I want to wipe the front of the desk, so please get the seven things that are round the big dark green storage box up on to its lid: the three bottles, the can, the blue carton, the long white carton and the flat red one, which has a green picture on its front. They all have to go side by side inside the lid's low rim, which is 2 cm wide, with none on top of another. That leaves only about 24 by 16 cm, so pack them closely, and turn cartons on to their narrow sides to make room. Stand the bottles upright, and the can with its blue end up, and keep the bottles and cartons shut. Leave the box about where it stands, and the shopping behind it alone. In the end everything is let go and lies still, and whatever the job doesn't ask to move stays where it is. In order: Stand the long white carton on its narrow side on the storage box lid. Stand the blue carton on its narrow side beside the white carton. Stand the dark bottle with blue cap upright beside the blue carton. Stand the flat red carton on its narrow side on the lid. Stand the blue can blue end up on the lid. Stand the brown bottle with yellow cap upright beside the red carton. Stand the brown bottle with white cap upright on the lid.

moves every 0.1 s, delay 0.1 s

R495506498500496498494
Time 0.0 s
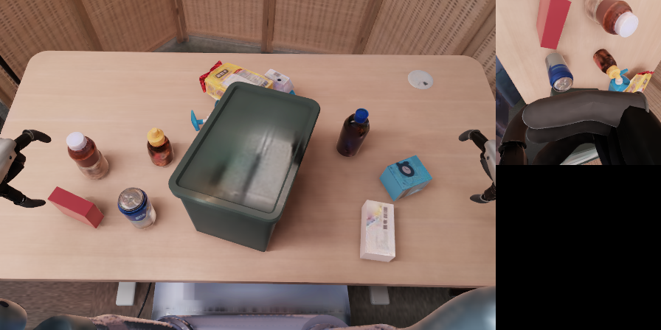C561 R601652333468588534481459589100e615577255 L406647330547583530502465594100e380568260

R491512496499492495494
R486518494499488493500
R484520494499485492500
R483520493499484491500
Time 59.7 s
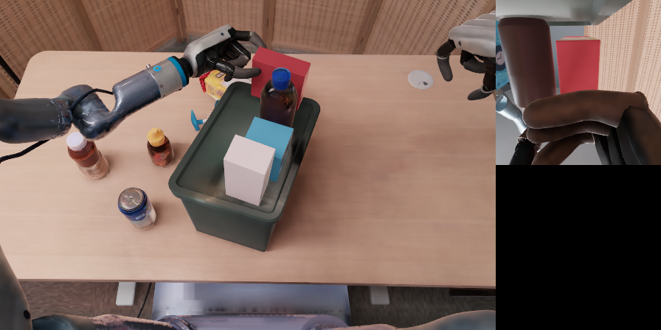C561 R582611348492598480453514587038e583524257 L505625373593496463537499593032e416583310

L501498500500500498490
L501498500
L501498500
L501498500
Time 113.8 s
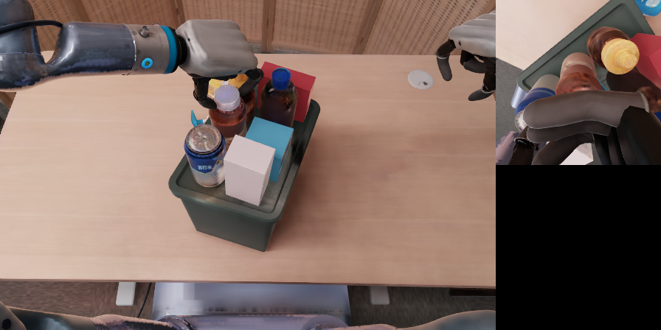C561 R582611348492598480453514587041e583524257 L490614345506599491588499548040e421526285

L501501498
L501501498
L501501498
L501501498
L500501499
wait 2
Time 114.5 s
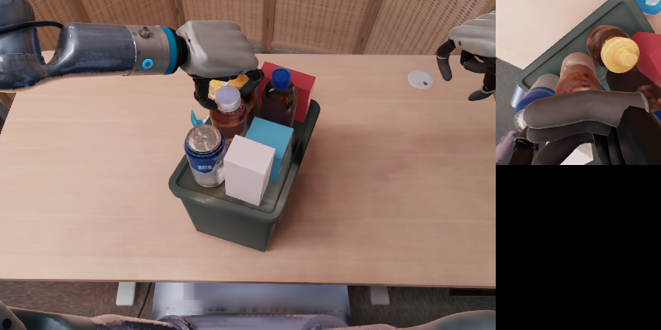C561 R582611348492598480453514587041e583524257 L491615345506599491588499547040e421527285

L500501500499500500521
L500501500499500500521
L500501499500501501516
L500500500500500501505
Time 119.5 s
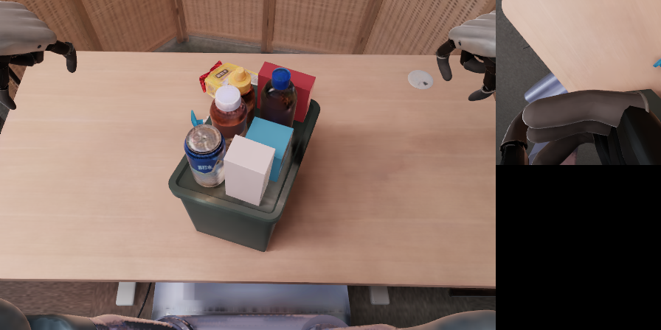C561 R582611348492598480453514587041e583524257 L417610349499599485559513580094e411524268

L498502500
hold
hold
hold
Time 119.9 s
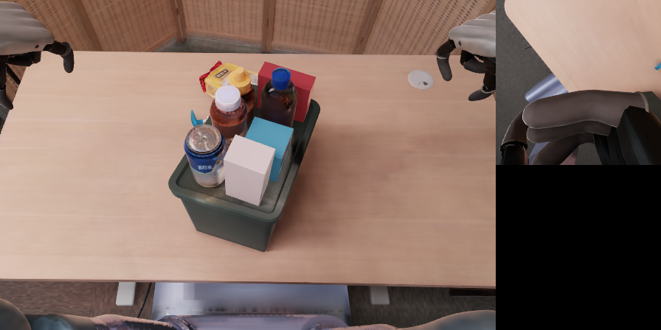C561 R582611348492598480453514587041e583524257 L417610349499599484559514580094e411524268

hold
hold
hold
hold
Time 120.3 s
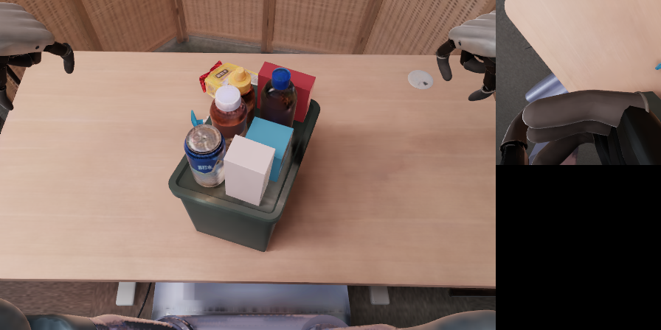C561 R582611348492598480453514587041e583524257 L417611349499599484559514580094e411524268

hold
hold
hold
hold
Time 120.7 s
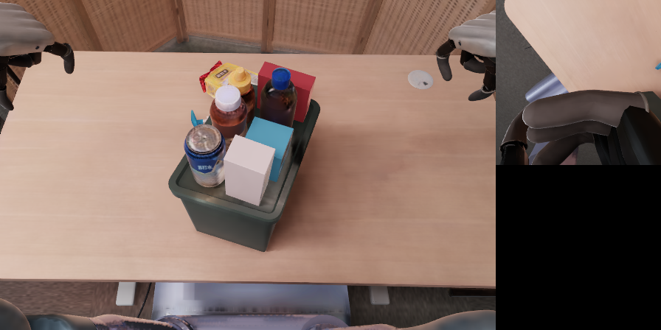C561 R582611348492598480453514587041e583524257 L417611349499599484559514580095e411524268

hold
hold
hold
hold
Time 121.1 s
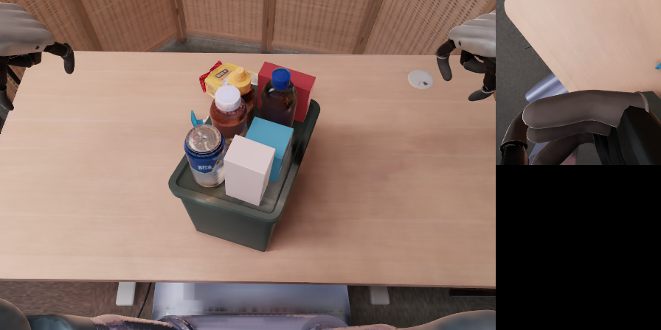C561 R582611348492598480453514587041e583524257 L417611349499599484559514580095e411524268

done
